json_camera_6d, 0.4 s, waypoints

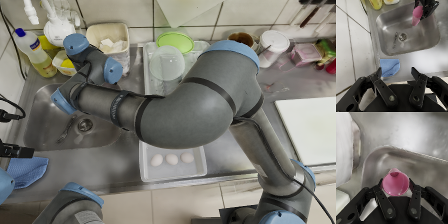R -306 -64 863, -5 49 87, 37 82 -43, 74. L -451 112 560, -19 22 96, 97 17 15, 88. Camera 871, 6 -49 -87
{"right": {"position": [-0.306, -0.064, 0.863], "rotation": [0.929, -0.296, 0.222, 0.366, 0.823, -0.435], "gripper": 0.074}, "left": {"position": [-0.451, 0.112, 0.560], "rotation": [0.129, -0.960, 0.249, 0.974, 0.170, 0.150], "gripper": 0.088}}

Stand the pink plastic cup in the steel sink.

{"right": {"position": [-0.310, -0.043, 0.901], "rotation": [0.929, -0.299, 0.218, 0.367, 0.820, -0.439], "gripper": 0.040}, "left": {"position": [-0.451, 0.112, 0.559], "rotation": [0.129, -0.960, 0.249, 0.974, 0.170, 0.151], "gripper": 0.087}}
